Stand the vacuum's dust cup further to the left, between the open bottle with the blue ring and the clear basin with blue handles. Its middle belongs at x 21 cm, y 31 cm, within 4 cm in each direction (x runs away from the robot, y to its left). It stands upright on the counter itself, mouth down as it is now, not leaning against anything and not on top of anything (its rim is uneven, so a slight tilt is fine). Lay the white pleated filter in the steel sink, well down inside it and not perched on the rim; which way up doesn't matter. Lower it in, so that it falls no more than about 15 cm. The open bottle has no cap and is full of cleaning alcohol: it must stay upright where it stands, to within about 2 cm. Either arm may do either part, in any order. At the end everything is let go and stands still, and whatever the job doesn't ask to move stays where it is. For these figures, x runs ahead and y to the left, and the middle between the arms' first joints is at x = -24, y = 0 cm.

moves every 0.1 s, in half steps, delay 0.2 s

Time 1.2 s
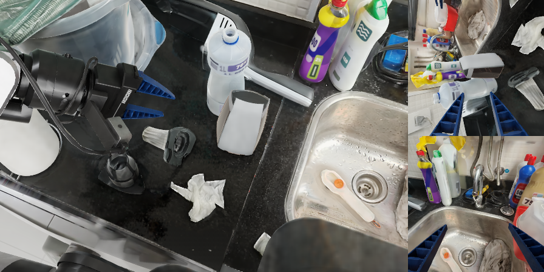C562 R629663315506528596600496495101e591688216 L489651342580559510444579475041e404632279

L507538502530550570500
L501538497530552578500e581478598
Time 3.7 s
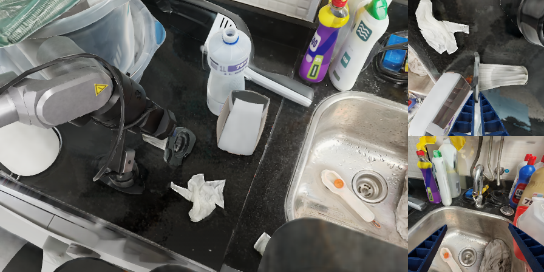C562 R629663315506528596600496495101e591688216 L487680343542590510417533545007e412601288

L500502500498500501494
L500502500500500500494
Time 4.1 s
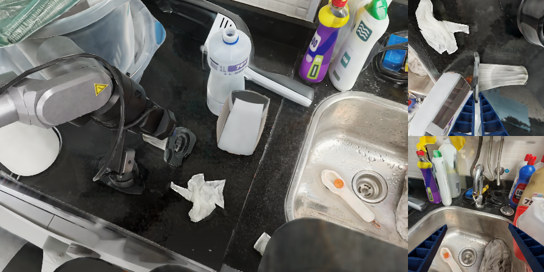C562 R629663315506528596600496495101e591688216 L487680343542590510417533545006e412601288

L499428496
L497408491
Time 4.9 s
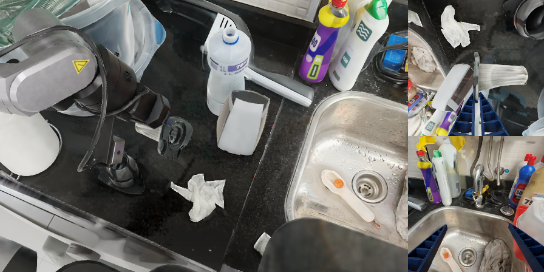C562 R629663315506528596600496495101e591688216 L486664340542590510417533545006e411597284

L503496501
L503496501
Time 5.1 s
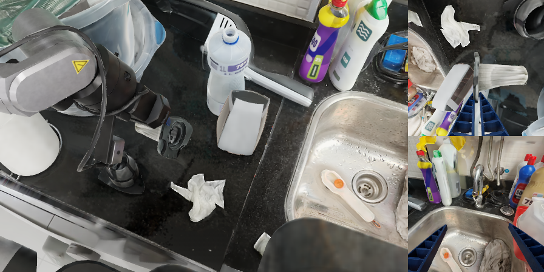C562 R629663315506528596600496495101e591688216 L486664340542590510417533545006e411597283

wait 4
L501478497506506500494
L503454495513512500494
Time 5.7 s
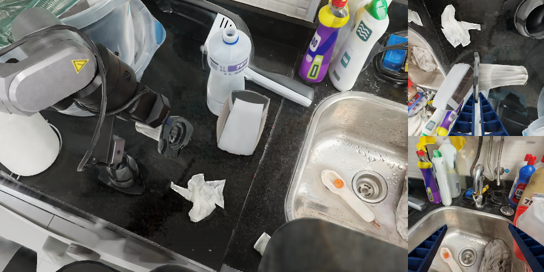C562 R629663315506528596600496495101e591688216 L486663340542590510417533545007e411597283

L504412494525520498494
L506384492535526499494
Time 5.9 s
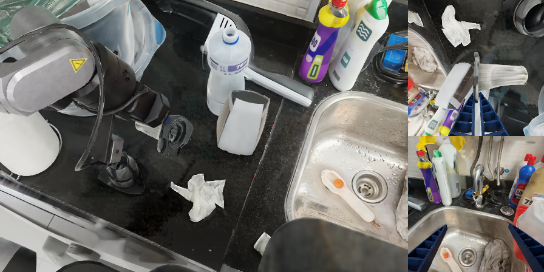C562 R629663315506528596600496495101e591688216 L486660339542590511419532548007e410597282

L525372492539528498494
L543376490537528496494
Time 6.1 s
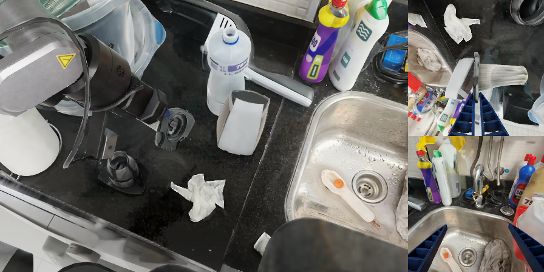C562 R629663315506528596600496495101e591688216 L487651339544589516423527558007e409595279

L582412494527520491494
L614448496518512490494
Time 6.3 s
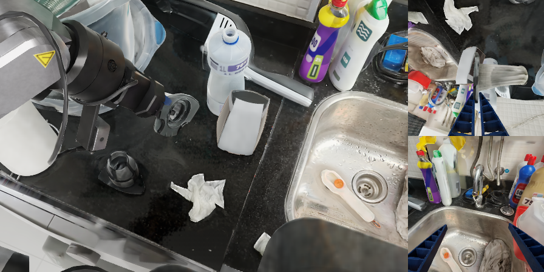C562 R629663315506528596600496495101e591688216 L489638338546586524429519568007e409594277

L633484494508508491494
L636496497501504489494
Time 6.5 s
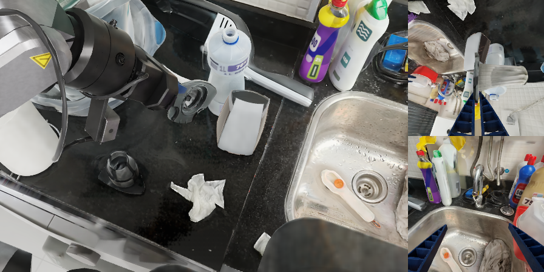C562 R629663315506528596600496495101e591688216 L498630337550582528433516573007e411594281

L636508497499502490494e582534614
L634512498499502490494e594540606
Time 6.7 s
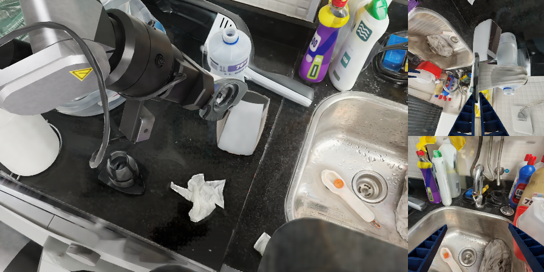C562 R629663315506528596600496495101e591688216 L512629337553580529435517574007e417595291

L632526498498504488494
L629536501497502491494
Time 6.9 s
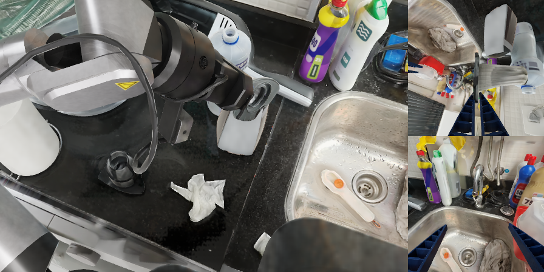C562 R629663315506528596600496495101e591688216 L525630337556578529435519574007e425598302

L623552503497500492494
L620562505499500492494
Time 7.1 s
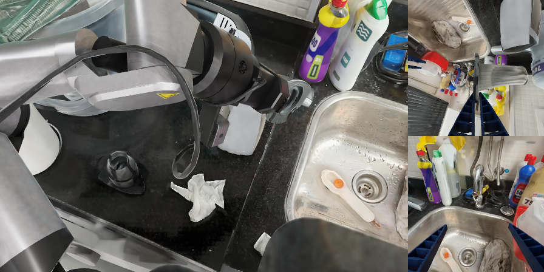C562 R629663315506528596600496495101e591688216 L539632338559575528436523574007e435602310

L608580506497500492494
L597590508497500492494e576570532
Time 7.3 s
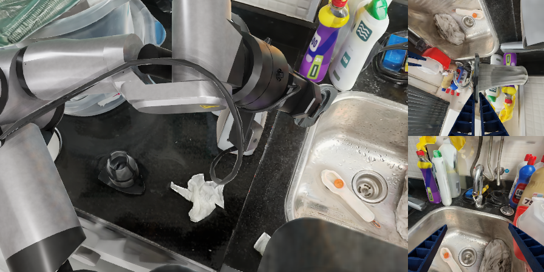C562 R629663315506528596600496495101e591688216 L551637339562574528437525573007e444605315

L584608512496500493494e565586525
L577614510495500491494
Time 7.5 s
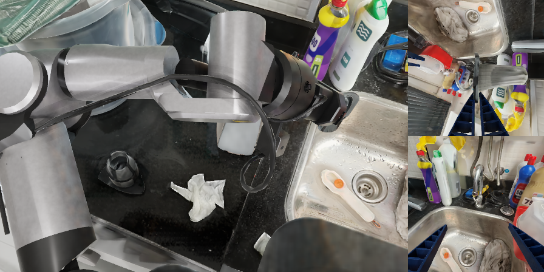C562 R629663315506528596600496495101e591688216 L562645340564571528437527573007e452610319

L570620513496498493494
L569620511496500495494
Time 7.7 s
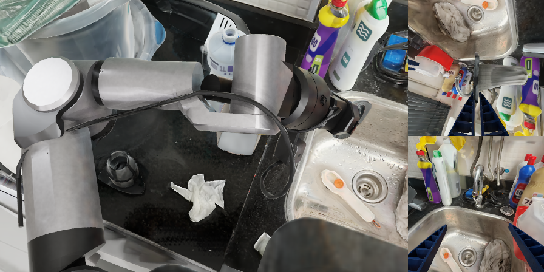C562 R629663315506528596600496495101e591688216 L571655341566569528438530573007e459618321

L567622511496500495494
L567620511498498494494e556594484
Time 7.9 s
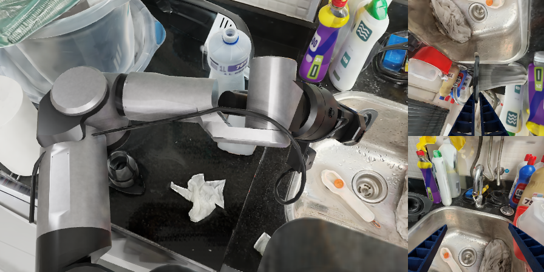C562 R629663315506528596600496495101e591688216 L578666343568568528439532572007e464626322

L565622512496498495494e559594476
L568620509496498493494
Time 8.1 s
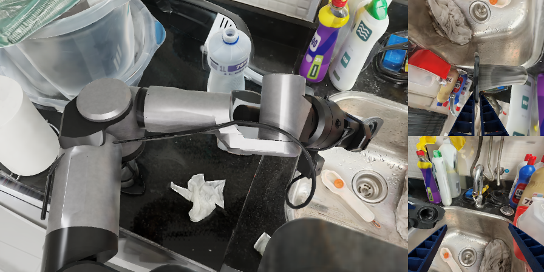C562 R629663315506528596600496495101e591688216 L585677345570566528439533572007e470634321

L563612513497498492494
L559608508498500494494
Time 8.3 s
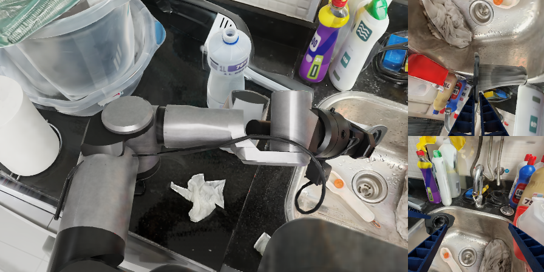C562 R629663315506528596600496495101e591688216 L592689346571565528440536571007e476643318

L545588515
L532572515497500499494
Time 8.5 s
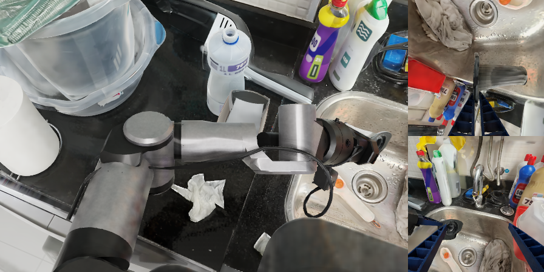C562 R629663315506528596600496495101e591688216 L599699348573563528440538571007e483649315

L522548516
L517534513
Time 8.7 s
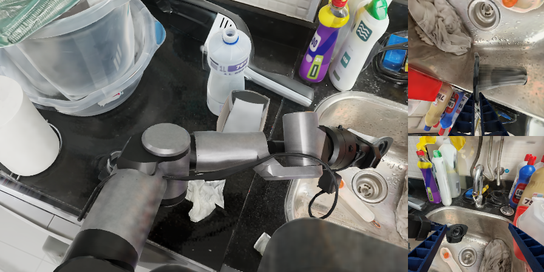C562 R629663315506528596600496495101e591688216 L603708349573562527441539570007e489652312

L511516507
L503506501
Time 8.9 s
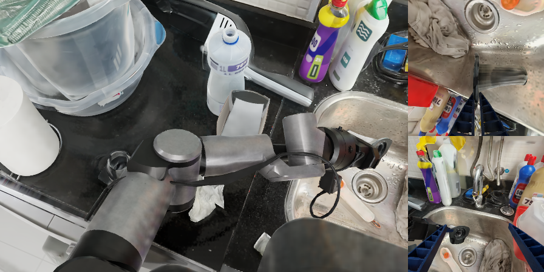C562 R629663315506528596600496495101e591688216 L605712351573562527441540570007e492653310

hold
hold
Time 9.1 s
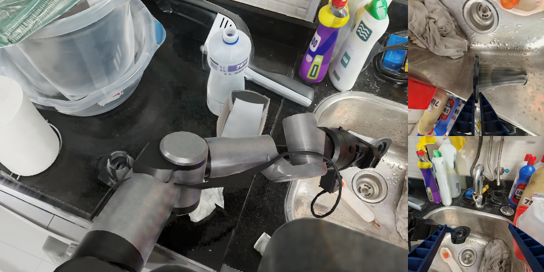C562 R629663315506528596600496495101e591688216 L606714352573562527440539570007e494653309

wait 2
L501500497502500499534
L502502499500500500534
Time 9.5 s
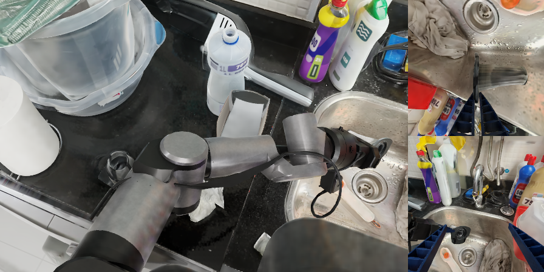C562 R629663315506528596600496495101e591688216 L606714352573562527440539570007e494653309

L499504498498500501526
L500502500500500500507
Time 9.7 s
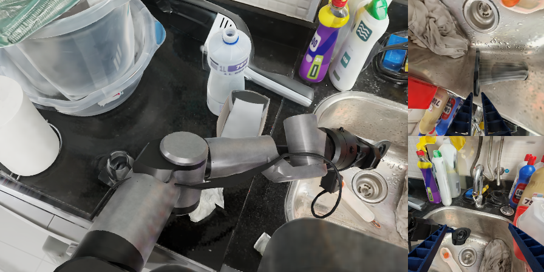C562 R629663315506528596600496495101e591688216 L606714352573562527441539570023e494653309

L500500500
hold
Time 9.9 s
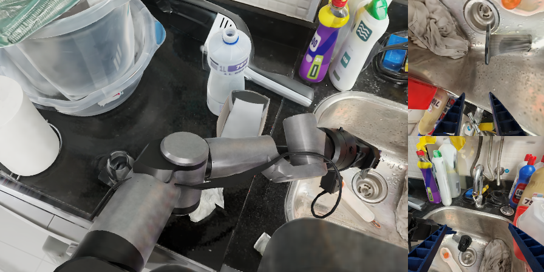C562 R629663315506528596600496495101e591688216 L606714352573562527441540570039e494653309

hold
L491482492501500504511
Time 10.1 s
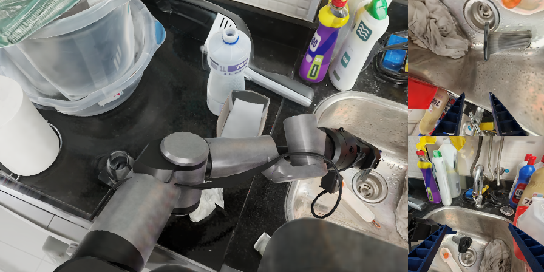C562 R629663315506528596600496495101e591688216 L606714352574562527441539570039e494653309

L482464485502500506511
L470424472501502510532
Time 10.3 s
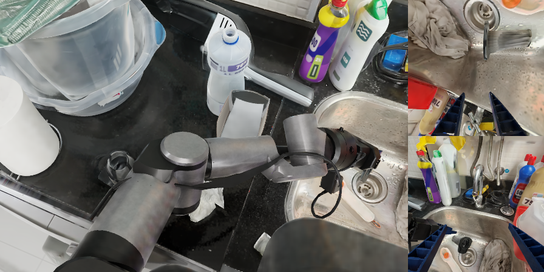C562 R629663315506528596600496495101e591688216 L606713351573563527440539570041e494653310

L456398462503502514527
L453378459505502515540
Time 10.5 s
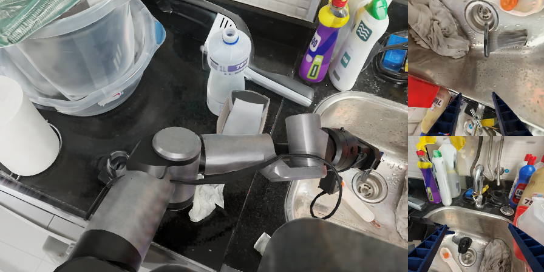C562 R629663315506528596600496495101e591688216 L603709349571565527439537570054e490651312

L450382458504502518527
L439384468501496516516
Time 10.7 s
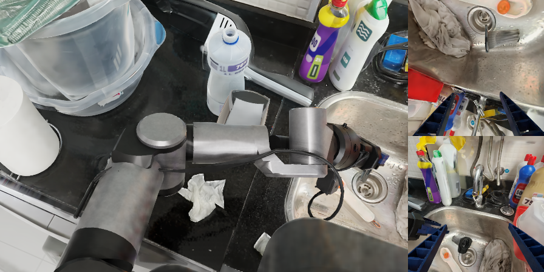C562 R629663315506528596600496495101e591688216 L598699345567569527437533571079e485645316

L429388477501490516500
L413400491499480517500e471436514
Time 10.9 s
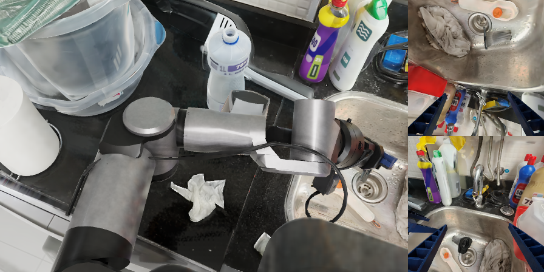C562 R629663315506528596600496495101e591688216 L592688341562573528435528570099e482638319

L405406500497474516500e470432510
L399416508494470515500
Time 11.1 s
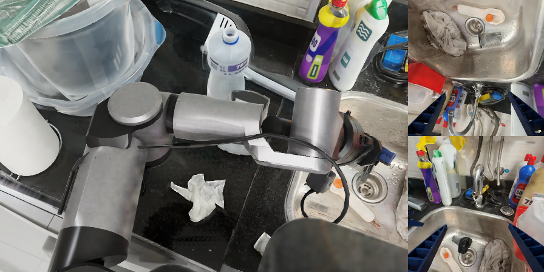C562 R629663315506528596600496495101e591688216 L584678339555577531429524566100e479631321

L395418514497470516500
L389428516495470516500
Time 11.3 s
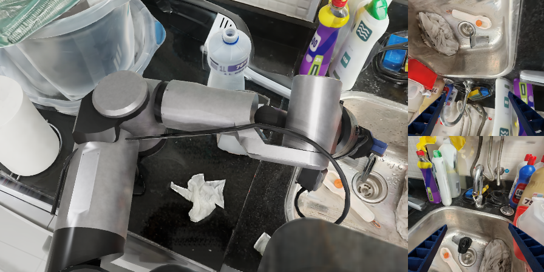C562 R629663315506528596600496495101e591688216 L573670339547581534421521558100e476624322

L387434516495468516500e449398487
L380454519497470518500e436394479
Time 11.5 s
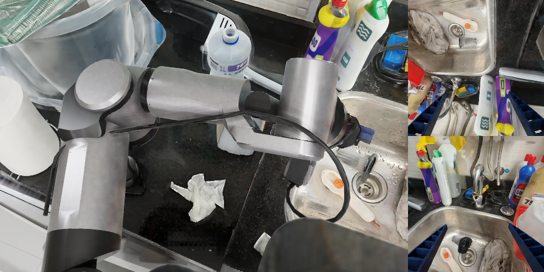C562 R629663315506528596600496495101e591688216 L562662340538585537414517548100e472617322

L373468525498474520500
L380492525497480518500
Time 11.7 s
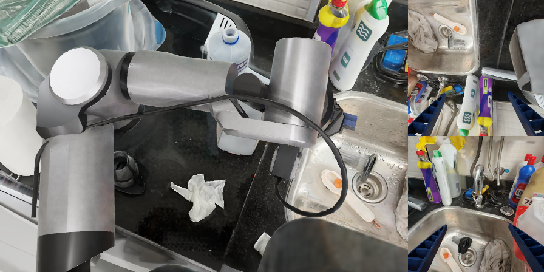C562 R629663315506528596600496495101e591688216 L550657341528588538408513538100e467608320

L390504524497484518500
L423510515498490513500e460470480
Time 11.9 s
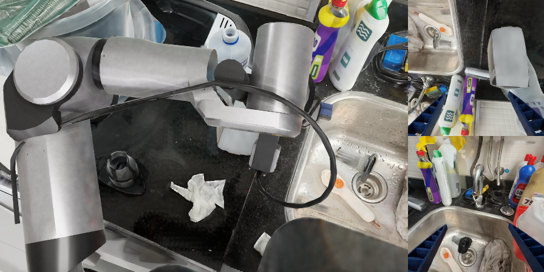C562 R629663315506528596600496495101e591688216 L537655344519590539405507530100e460601318

L451504510498492507500
L480500502
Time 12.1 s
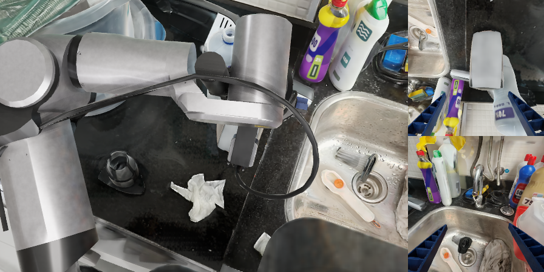C562 R629663315506528596600496495101e591688216 L527656346512591539403502525100e455598316

L492498503
hold
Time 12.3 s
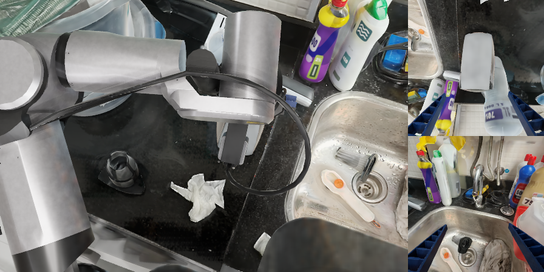C562 R629663315506528596600496495101e591688216 L524656347510592539403501523100e452596315

hold
L502514506
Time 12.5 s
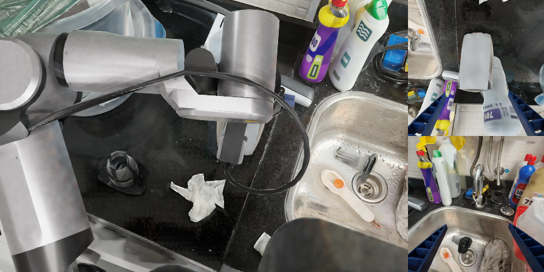C562 R629663315506528596600496495101e591688216 L523656347509592538403501523100e452596315

L504530511
L508556518
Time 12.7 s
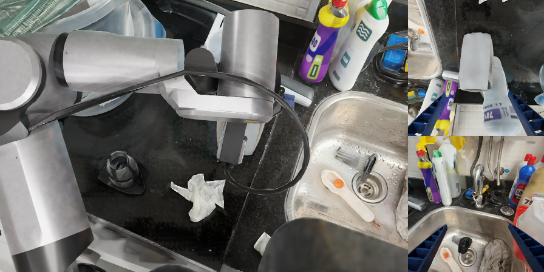C562 R629663315506528596600496495101e591688216 L523656347509592539403500523100e452596315

L510570524500502500500e511510507
L507568521e512504504
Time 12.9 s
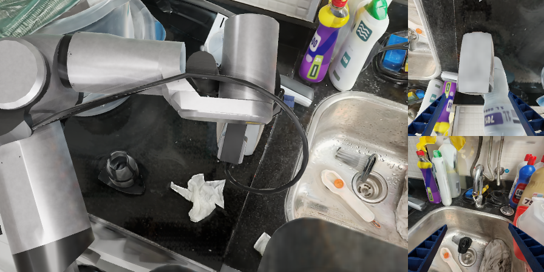C562 R629663315506528596600496495101e591688216 L524660349509592539403500523100e453598316

L504554520
L507538515
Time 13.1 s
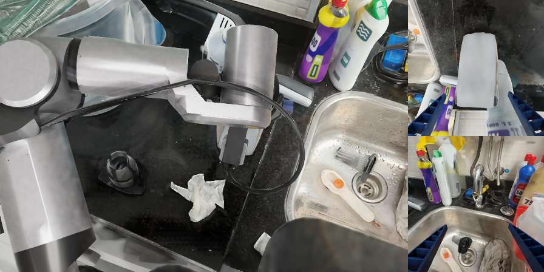C562 R629663315506528596600496495101e591688216 L525667351510592539403501523100e453599316

L503530509
L502516506500500500460e506494500
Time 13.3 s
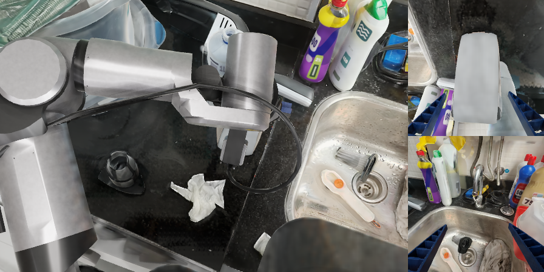C562 R629663315506528596600496495101e591688216 L525672353510592539403500524100e454600317

L501506502500500500460e505488496
L501498502501500502460
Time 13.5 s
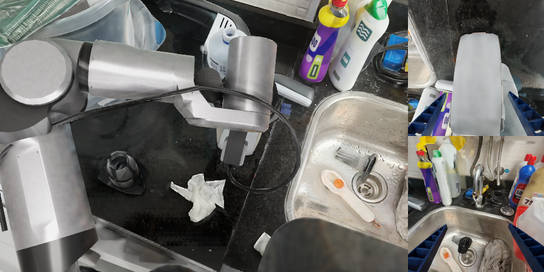C562 R629663315506528596600496495101e591688216 L526674354510592539403500524094e455601317

L501498502500500500460
L503498501500500500460
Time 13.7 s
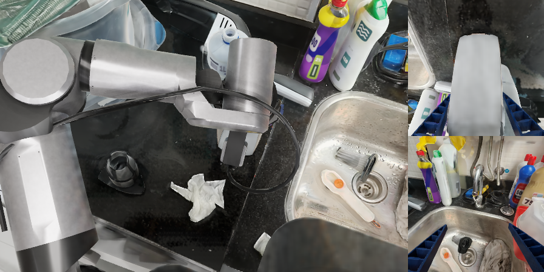C562 R629663315506528596600496495101e591688216 L526675354509592539403500523076e455600317

L502498499500500500460
L504482488
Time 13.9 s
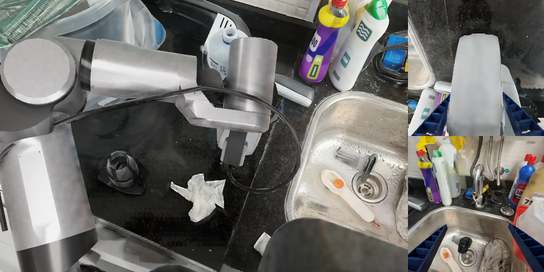C562 R629663315506528596600496495101e591688216 L526675354509592539403500523076e456599317

L507464477
L477456463
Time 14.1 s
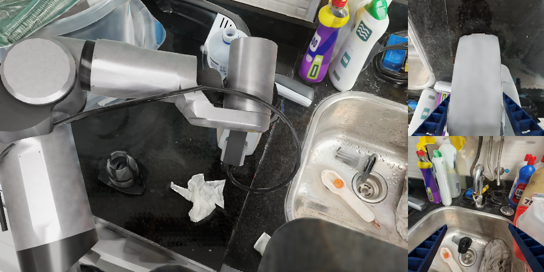C562 R629663315506528596600496495101e591688216 L526675353509592539403500523076e456599317

L442460458
L441474469e441470469
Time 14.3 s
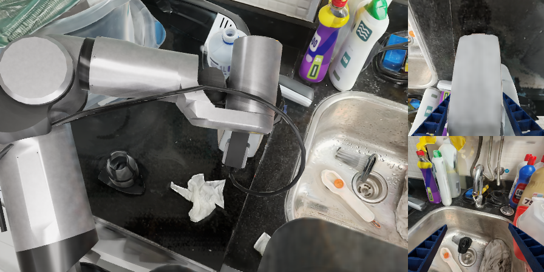C562 R629663315506528596600496495101e591688216 L525671350509592538403500523076e454597316

L462482481e462476475
L483492493
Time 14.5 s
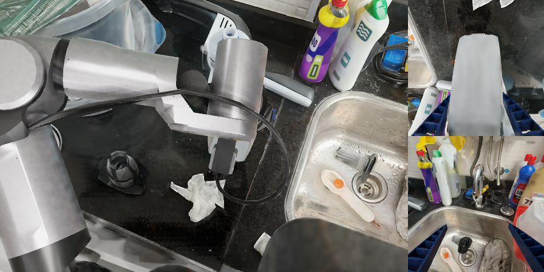C562 R629663315506528596600496495101e591688216 L519668346509592538403500523076e449595313

L495498497
hold
